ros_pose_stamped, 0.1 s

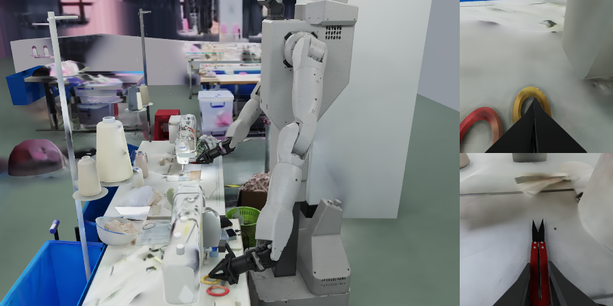R 442 -357 14, 86 -19 -48, -21 -98 1, 18. L 472 709 3, 85 -24 -46, -28 -96 -1, 0. Base. Camera 583 1871 879, -14 -93 -34, -99 15 0
right_pose: {position: {x: 0.4420, y: -0.3565, z: 0.0138}, orientation: {x: 0.856, y: -0.089, z: 0.506, w: 0.059}}
right_gripper: {position: 0.0185}
left_pose: {position: {x: 0.4716, y: 0.7086, z: 0.0034}, orientation: {x: 0.845, y: -0.123, z: 0.516, w: 0.067}}
left_gripper: {position: 0.0000}
base: {forward: 0.0000, left: 0.0000, turn_left: 0.000}

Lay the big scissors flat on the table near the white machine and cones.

right_pose: {position: {x: 0.4428, y: -0.3577, z: 0.0160}, orientation: {x: 0.858, y: -0.090, z: 0.502, w: 0.058}}
right_gripper: {position: 0.0000}
left_pose: {position: {x: 0.4590, y: 0.7096, z: -0.0001}, orientation: {x: 0.850, y: -0.122, z: 0.508, w: 0.069}}
base: {forward: 0.0000, left: 0.0000, turn_left: 0.001}
